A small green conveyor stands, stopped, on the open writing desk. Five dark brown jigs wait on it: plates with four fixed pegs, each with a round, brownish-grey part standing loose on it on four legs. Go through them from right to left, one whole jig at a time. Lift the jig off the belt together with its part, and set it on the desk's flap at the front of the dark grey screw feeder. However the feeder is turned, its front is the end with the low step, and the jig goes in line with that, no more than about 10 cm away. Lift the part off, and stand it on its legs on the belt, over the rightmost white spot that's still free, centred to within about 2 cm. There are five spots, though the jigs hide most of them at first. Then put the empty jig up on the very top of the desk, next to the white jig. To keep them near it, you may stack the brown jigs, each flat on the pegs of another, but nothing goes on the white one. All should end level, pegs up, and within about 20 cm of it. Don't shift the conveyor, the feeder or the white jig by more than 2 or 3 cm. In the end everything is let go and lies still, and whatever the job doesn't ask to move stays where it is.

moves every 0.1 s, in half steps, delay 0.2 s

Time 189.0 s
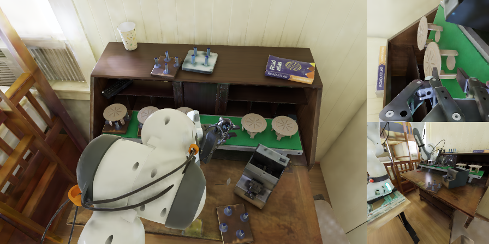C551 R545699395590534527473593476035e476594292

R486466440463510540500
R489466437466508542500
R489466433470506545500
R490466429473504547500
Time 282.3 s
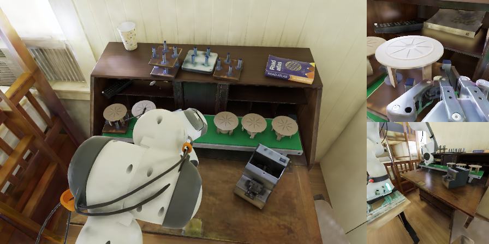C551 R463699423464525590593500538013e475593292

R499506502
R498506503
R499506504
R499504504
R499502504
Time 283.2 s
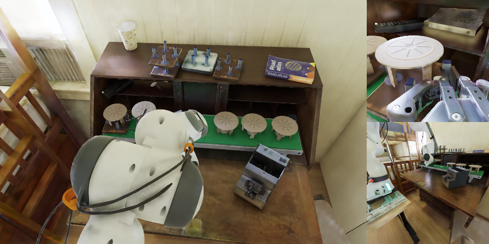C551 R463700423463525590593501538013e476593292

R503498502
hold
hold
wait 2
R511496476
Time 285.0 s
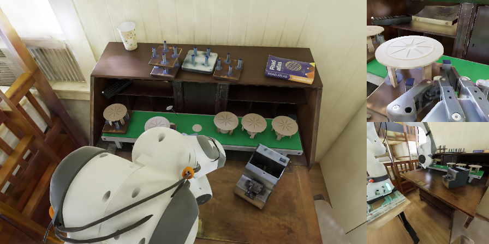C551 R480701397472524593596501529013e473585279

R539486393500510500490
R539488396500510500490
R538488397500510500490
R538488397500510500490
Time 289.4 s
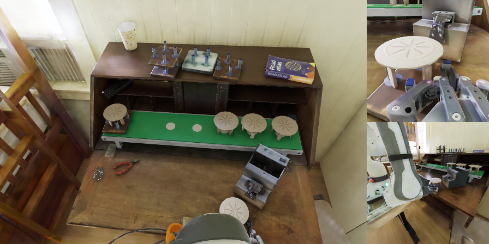C551 R548732315524522594597501475013e506600252

R492500494
R492500494
R492500494
R491500495
R491500498
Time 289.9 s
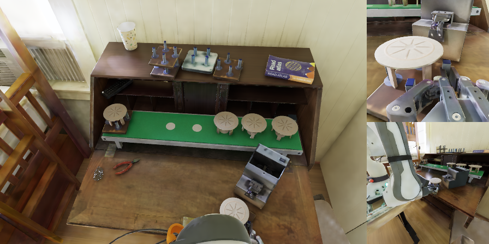C551 R548732314526521594596502473013e507600252

R493498499
R494498501
R496498502
R496498502
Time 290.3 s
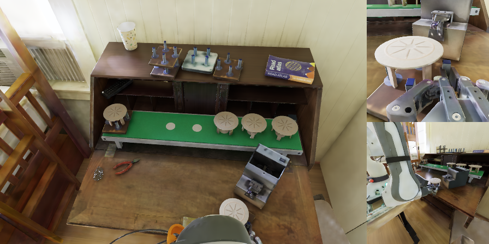C551 R547732314527521594596502473013e507600251

R496498502
R496498502
R496498502
R496498502
R496498502
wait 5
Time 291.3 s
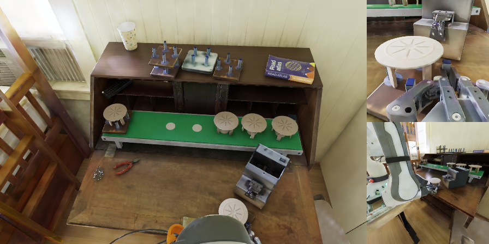C551 R546732314526521594596502473013e506600251

hold
R502498501499494502514
R502498501499488502507
R503500500499484502511
R505512497498482503500
R500526467498486503500
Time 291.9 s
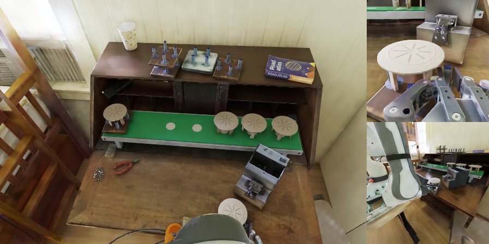C551 R546730315523520595597501476021e505599251

R499534440496492505500
R496532412496498505500
R494528395
R494522395
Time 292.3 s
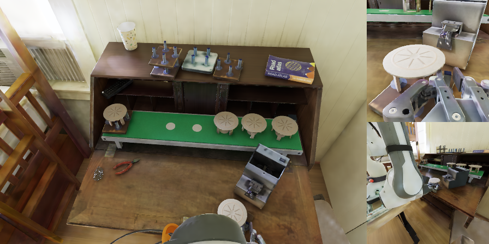C551 R545727312515520597599500485024e504598250

R495514422485496506500
R496510451471488508500
R496506479458482508500
R499506494447478506500
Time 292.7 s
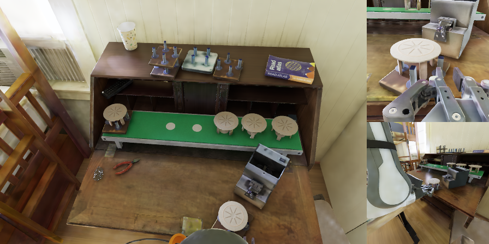C551 R544727300514522597599500486024e502596246

R496504502442476505540
R495504503441476504540
R494506501443476501540
R494508498443478498540
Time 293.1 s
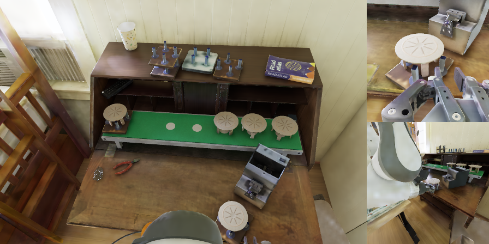C551 R544723300501541591600501498032e492588250

R494512498444478496540
R494512498445478495531
R494512501447478493522
R496512502448478492512
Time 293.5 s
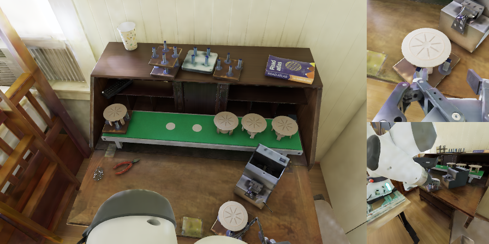C551 R543720302490563577599500512070e479581254

R496510505447476489500
R497510508449476487500
R495508509451476484500
R496508512452476483500
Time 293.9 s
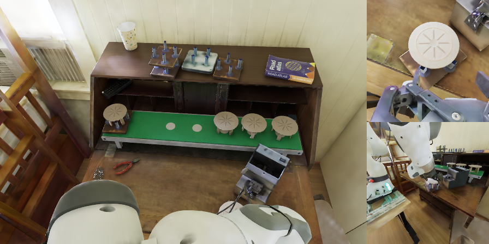C551 R541717304484581557597501526087e470578256

R492508514455474482500
R492508517457474481500
R489510520458472479500
R487510523459472478500
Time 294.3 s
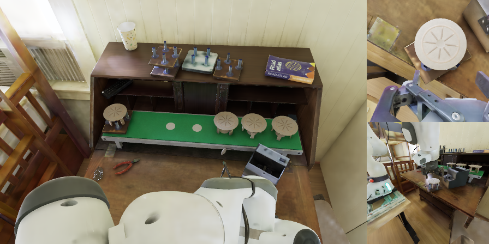C551 R539715307485593534592501539087e463577257

R483510528460472476500
R481510531463470476500
R475510534466468475500
R472512539469468475500
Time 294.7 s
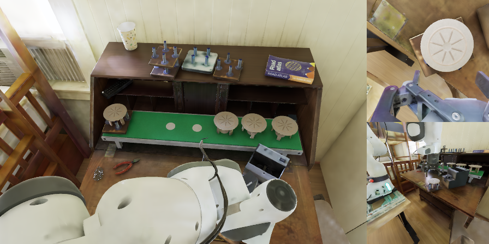C551 R536712310492599510586501552087e458576258

R466514542470466474500
R461516546471466475500
R455522551474464474500
R448528553476462476500
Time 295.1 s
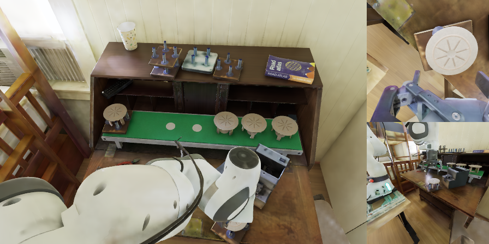C551 R532711314507599491577501564087e453575259

R442538554477460477500
R439546554479458478500
R455542544487468487500
R460552540487470490500
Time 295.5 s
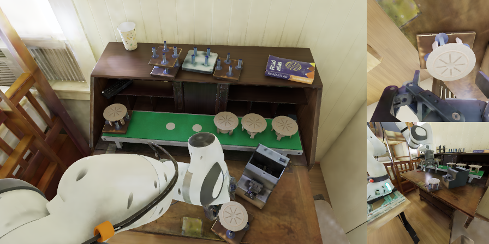C551 R525711320526594480564499577087e450575261

R467558538489470491500
R470562538488472493500
R471568536489474494500
R477568535489474494500
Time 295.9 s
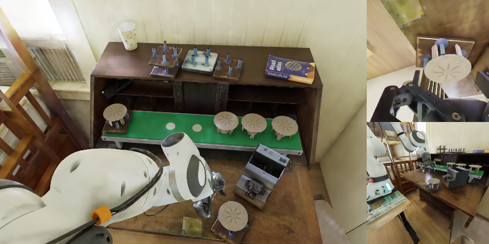C551 R520714323541588478552497585087e449576262

R481566531489476494500
R482562529490480497500
R484558526490482497500
R490556525489482494500
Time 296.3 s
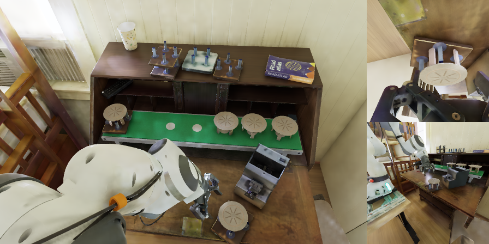C551 R519718324552583479542497591087e453576265

R493554525488480493500
R492554527489482494500
R486552527492486501500
R485548529495490506500
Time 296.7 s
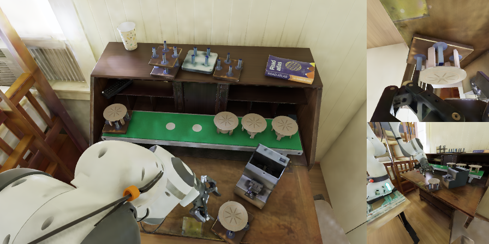C551 R520720324562576480534497594087e456577268

R483544528495494509500
R486540527496496512500
R484540526496496512500
R483540528496496512500
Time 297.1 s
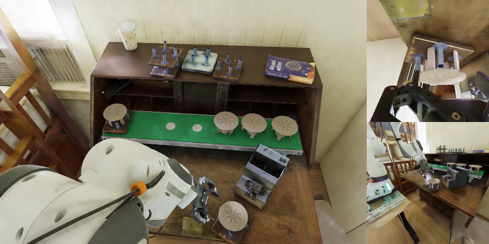C551 R520721324565574481531497595087e458578269

R484540523496496512500
R484540513494496511500
R486534502494498511500
R489526494494498508500
